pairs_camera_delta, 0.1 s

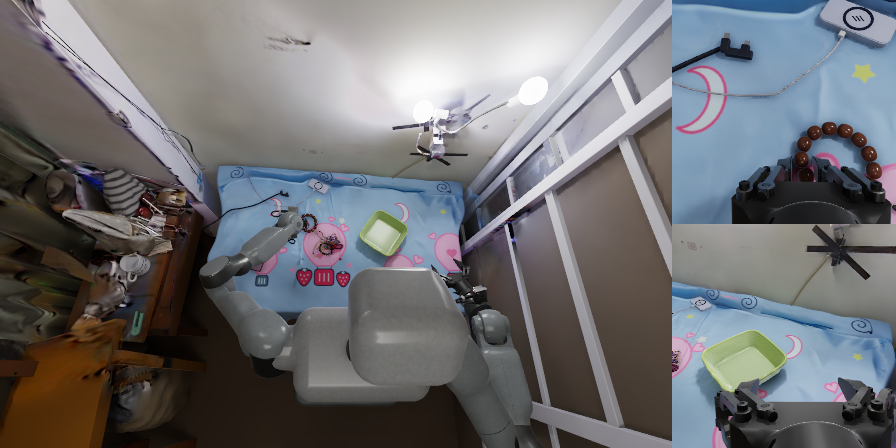R 406 147 1170, -19 -52 84, 97 -24 7, 89. L -175 -10 1507, 1 -7 100, 100 0 -1, 25. Camera 1412, 0 -37 -93

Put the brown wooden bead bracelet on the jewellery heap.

L: position x=+0 y=+0 z=+0 grip=-25
